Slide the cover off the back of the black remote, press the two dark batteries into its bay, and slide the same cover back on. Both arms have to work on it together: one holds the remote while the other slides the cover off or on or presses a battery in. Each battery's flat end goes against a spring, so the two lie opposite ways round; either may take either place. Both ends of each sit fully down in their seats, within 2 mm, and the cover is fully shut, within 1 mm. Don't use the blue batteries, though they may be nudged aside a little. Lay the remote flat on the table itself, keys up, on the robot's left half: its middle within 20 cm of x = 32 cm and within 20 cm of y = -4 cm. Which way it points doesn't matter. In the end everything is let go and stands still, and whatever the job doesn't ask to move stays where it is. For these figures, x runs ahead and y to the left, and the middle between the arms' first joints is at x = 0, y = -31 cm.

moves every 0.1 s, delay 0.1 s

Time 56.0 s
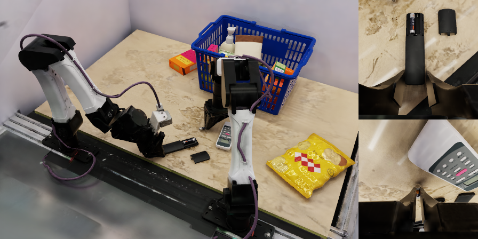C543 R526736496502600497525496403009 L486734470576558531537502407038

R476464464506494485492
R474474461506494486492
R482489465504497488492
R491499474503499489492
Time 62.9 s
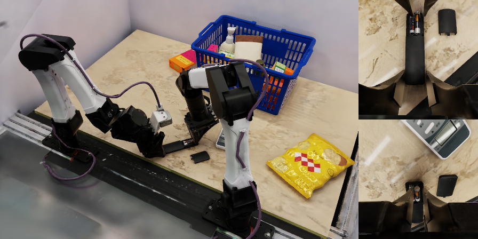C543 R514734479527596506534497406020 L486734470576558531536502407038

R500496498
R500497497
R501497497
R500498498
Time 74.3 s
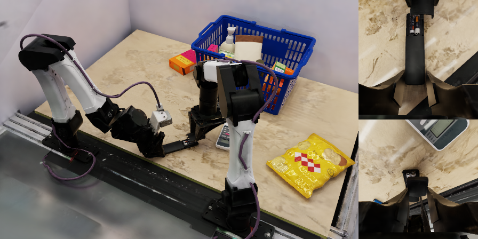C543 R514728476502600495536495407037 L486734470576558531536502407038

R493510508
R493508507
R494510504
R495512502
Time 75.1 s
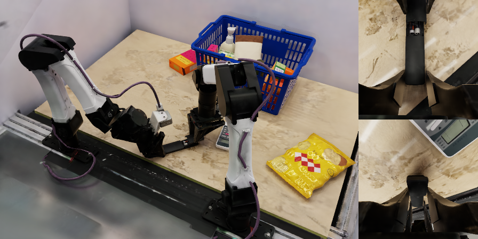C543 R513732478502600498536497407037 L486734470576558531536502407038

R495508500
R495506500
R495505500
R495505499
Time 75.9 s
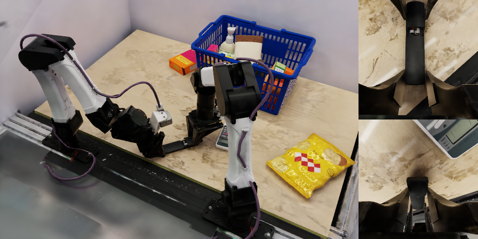C543 R512734478502600498535497406037 L486734470576558531536502407038

hold
hold
hold
R500499501500500500514
R500499501500500500509
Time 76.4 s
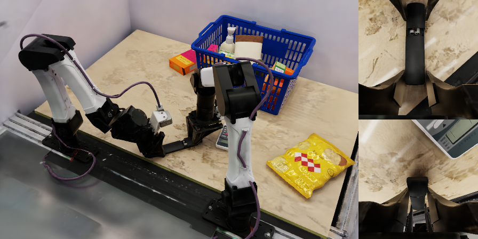C543 R512735478502600497535497406037 L486734470576558531536502407038

R500499501500500500508
hold
hold
hold
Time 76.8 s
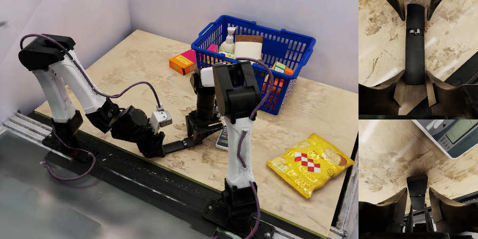C543 R512735478502600497535497406045 L486734470576558531536502407038

hold
R499502502
R498505504
R498505506
R497503507
R498498505
R499495502
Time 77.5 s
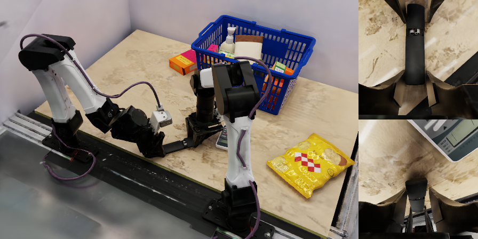C543 R512737478502600495535495406045 L486734470576558531537502407038

R501490503
R503485504
R512485507
R519484511503500501500
R519485510
R520488509
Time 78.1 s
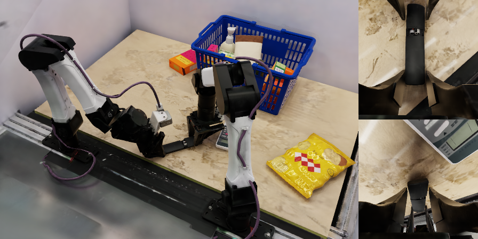C543 R515736480502600496533496406045 L486734470576558531537502407038

R517490507502497500500
R516491507502497500500
R514493506501497500500
R514494506
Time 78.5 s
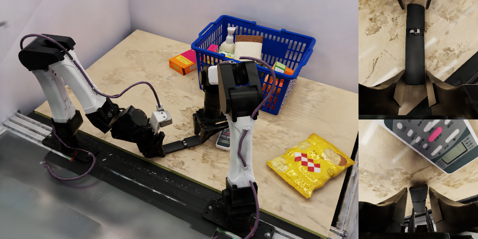C543 R519735481501600497533497406045 L486734470576558531537502407038

R511495504
R508499503
R507502501
R506505502
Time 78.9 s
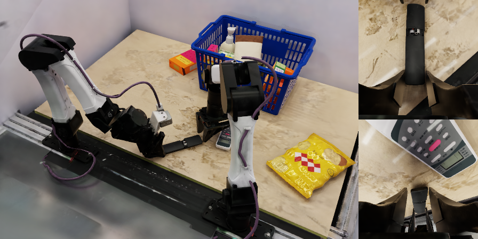C543 R521735482501600497534497406045 L486734470576558531537502407038

R506503502
R505502502
R505500502
R505500502
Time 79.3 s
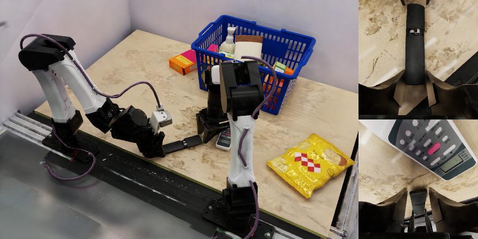C543 R521736482502600496534496406045 L486734470576558531537502407038

R505500502
R505500502
R504500502
R502500501
hold
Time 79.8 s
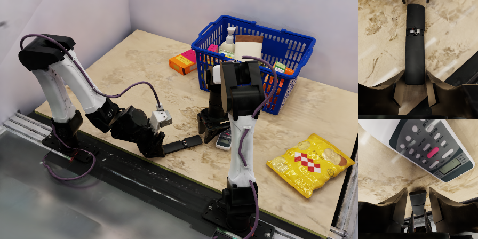C543 R522736482502600497535496406045 L486734470576558531537502407038

hold
hold
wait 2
R496501498500501500505
R492501496500501500505
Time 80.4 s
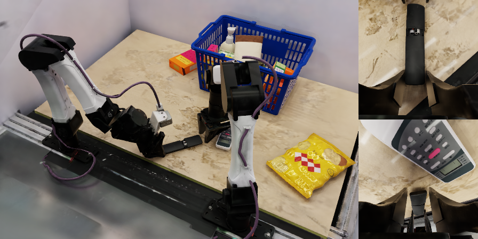C543 R522736482502600497536497407046 L486734470576558531537502407038

R484502493
R480502491
R478502490
R480500493
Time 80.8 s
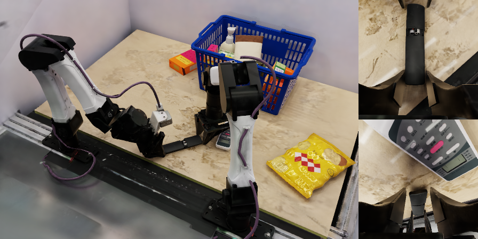C543 R518737481502600497537496407049 L486734470576558531536502407038

R484499495
R486498495
R487498495
R489498495
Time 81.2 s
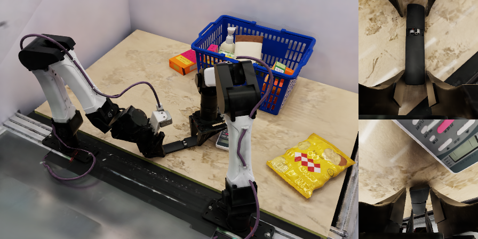C543 R515737480502600497536496407049 L486734470576558531536502407038

R491498497
R491498499
R492498500
R493498501
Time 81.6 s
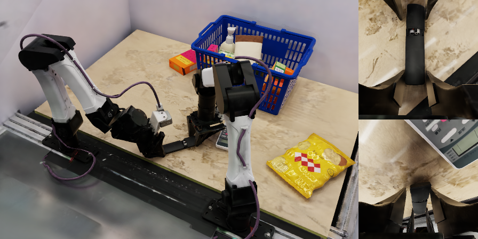C543 R513737480502600497536496407049 L486734470576558531536502407038

R494498501
R495498500
R495498500
R495498500
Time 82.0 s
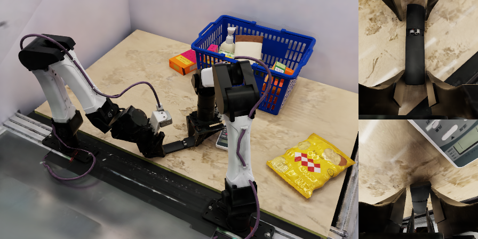C543 R513737480502600497535496407049 L486734470576558531536502407038

R496498500
R497498501
R499498501
R500498502
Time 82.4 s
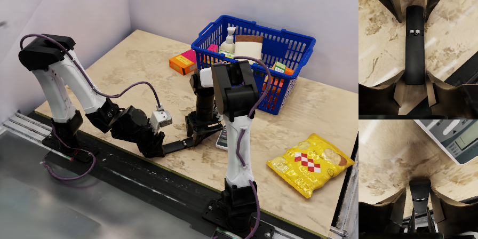C543 R512737480502600497534497406049 L486734470576558531536502407038

R500498502
R500498502
R500499502
R500499501
hold
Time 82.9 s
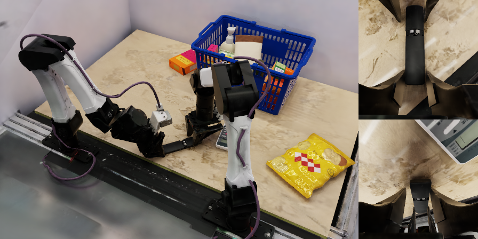C543 R512737480502600497534497406050 L486734470576558531537502407038

hold
R500499499501499501506
R501499497500499501506
R505498496500499501505
R509498496
R515498499
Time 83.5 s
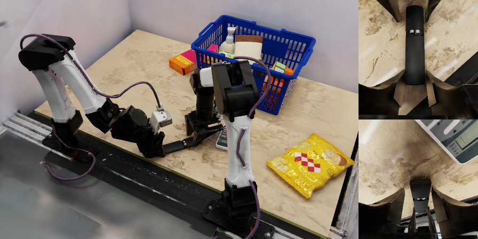C543 R512737480502600497534497406055 L486734470576558531536502407038

R519497500
R521497501
R514497499
R511496499
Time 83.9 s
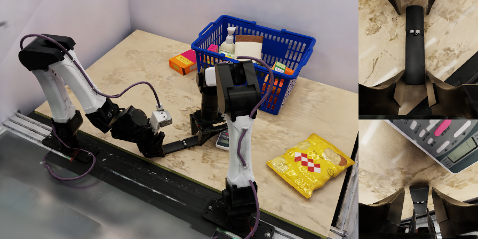C543 R517737481502600497533497406056 L486734470576558531536502407038

R509496500
R510496501
R511496502
R510496503
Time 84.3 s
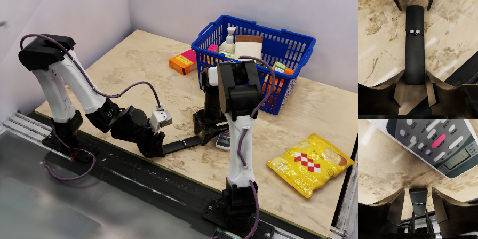C543 R519737482502600498534497406056 L486734470576558531536502407038

R509497502
R508497501
R506499499
R504499497
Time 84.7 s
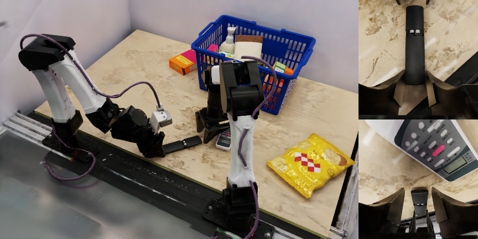C543 R521736483502600499534498406056 L486734470576558531536502407038

R503500497
R503500497
R503500497
R502500497
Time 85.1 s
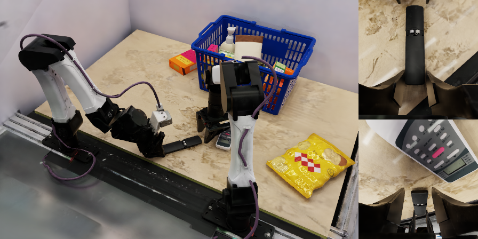C543 R522736484502600499535498406056 L486734470576558531536502407038

R501500497
R500500497
R500500497
R500500498
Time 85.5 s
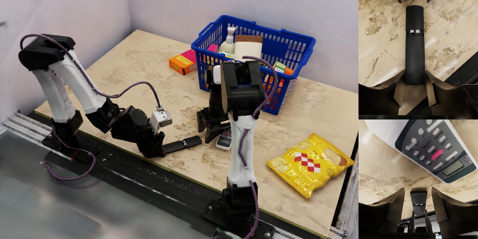C543 R522736483501600498536498407056 L486734470576558531536502407038

hold
hold
hold
hold
R500500500500501499460
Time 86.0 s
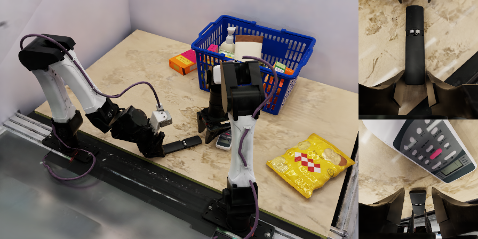C543 R522736483501600498536498407056 L486734470576558531536502407038

R500500500500501499460
R500500500500501499462
R500500500500501499489
R500500500500500499494
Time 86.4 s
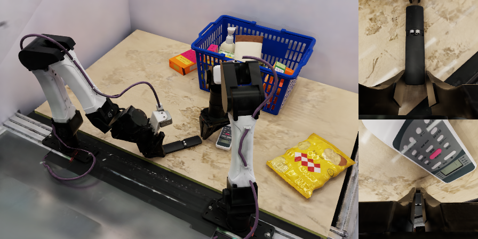C543 R522736483501600498536497407003 L486734470576558531536502407038

hold
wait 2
R500500500
R498501499
R496501498
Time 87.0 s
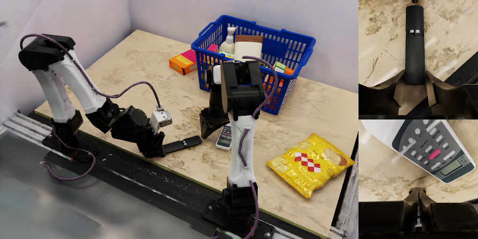C543 R522736483501600497535497406003 L486734470576558531536502407038

R493502496499500500500
R489503494498500500500
R486504491497500499500
R486505489496499500500
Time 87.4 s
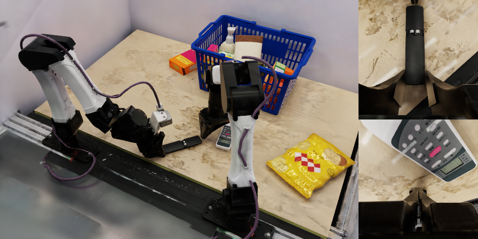C543 R521736482502600497534497406003 L486734470576558531536502407038

R486505488496499500500
R481505485494498504500
R473505481492497509500
R464504475490496513500
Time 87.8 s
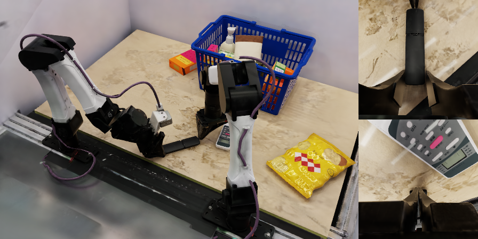C543 R519736481503600497535496406003 L486734470576558531536502407038

R456502471488495517500
R459503471489495517500
R460503472489495516500
R469503477491497513500
R475504481492497510500
R480504484493498508500
R484504486494498506500
R487504488495499505500
R489504489496499504500
R492504491496499504500
R494503492497499503500
R496503494498500502500
R499503496498500501500
R499503496
R498502496
R498502496
R498502496
R498502496
R497502495
R497502495
R498502496
R499502496
R499502496
R498502496
R498502496
R499502496
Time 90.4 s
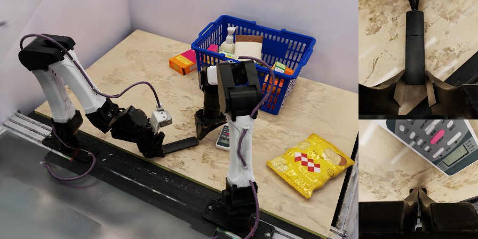C543 R518736481503600496534495406003 L486734470576558531536502407038

R499502497
R499502497
R499502497
R499502497
R499501498
R499501498
R499501498
R499501498
R499500499
R498500500
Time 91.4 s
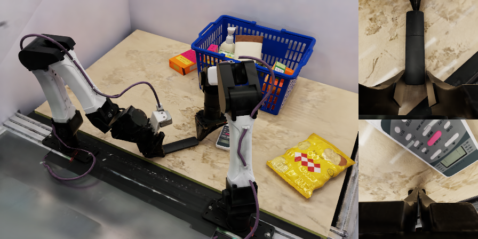C543 R519737480503600495534494406003 L486734470576558531536502407038

hold
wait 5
R499499500501500500540
R499499500501500500540
R498499500500500500540
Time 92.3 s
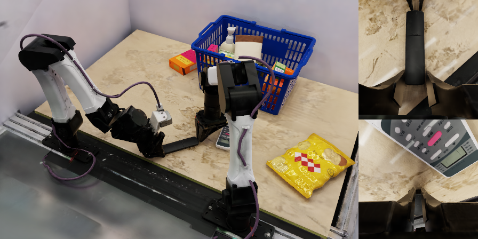C543 R518737480502600495534494406041 L486734470576558531536502407038

R501499501501500499529
R501499503501500499525
R499499506503500500513
R501500509504500499500
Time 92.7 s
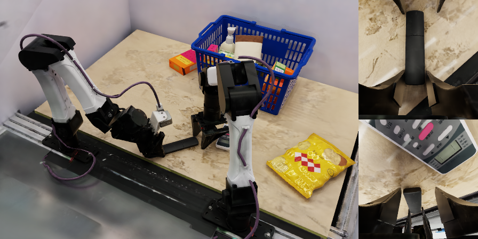C543 R516736478500600491535491407070 L486734470576558531537502407038

R506500510504500497500
R507500508504501497500
R508500506503501497500
R507485505502501497500
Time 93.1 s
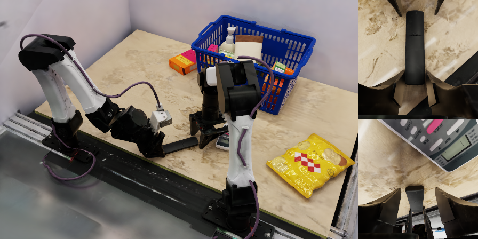C543 R516736479500600493536494407070 L486734470576558531537502407038

R506470502
R506459502503500499500 L500498502
R507451502505499500500 L500495503
R507452502506499501500 L501487507498500500490
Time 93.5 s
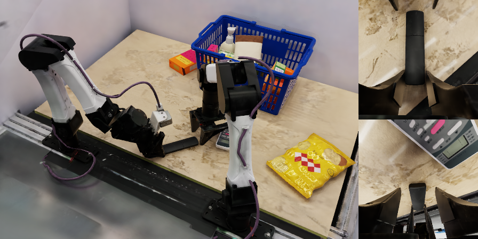C543 R517732481501600495535495407070 L486734470576558531536502407038

R507454504507499502500 L502479509495501499490
R504455506511498504500 L504469514489500496490
R501455506515498506500 L508459516484499492490
R498451506521498510500 L514448517476498486490
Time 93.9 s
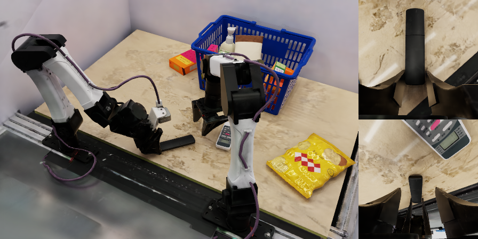C543 R518722483500600503535503406070 L482733474571565527536499407038

R495449506527497513500 L521438516470497481490
R493452506531497516500 L527429516464497476490
R491454511535496518500 L532421515461497472490
R488456516540496520500 L533418515458497469490
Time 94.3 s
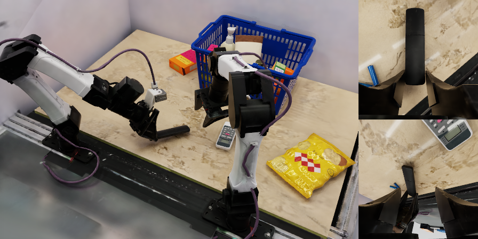C543 R518710482489596527533529410070 L480726484572568514545470416038

R487456520544496522500 L532417514457498467490
R485458522546496523500 L531417514456498465490
R483456526548496523500 L530418516457498464490
R482457529549497523500 L529421517459498464490
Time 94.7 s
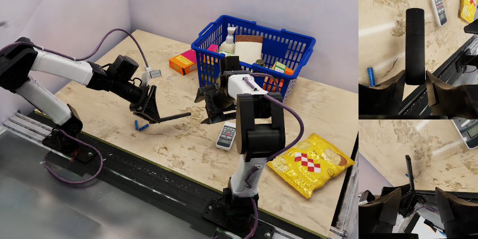C543 R516706483473578556525562426070 L481717490581558495547430447038

R481457529549498524500 L529421520463497463490
R482460530548498523500 L527426522469497463490
R483460531548499522500 L523433522473497464490
R482459534545499519500 L517445519478497467490
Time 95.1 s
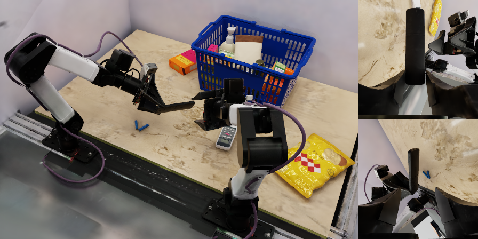C543 R512706488462550578509586449070 L486709495592537485536407489038

R480464536542499518500 L514450517482497470490
R479464535537499515500 L512449515491498472490
R477462533533498512500 L510447514498498474490
R481457530528499508500 L508449511506499477490
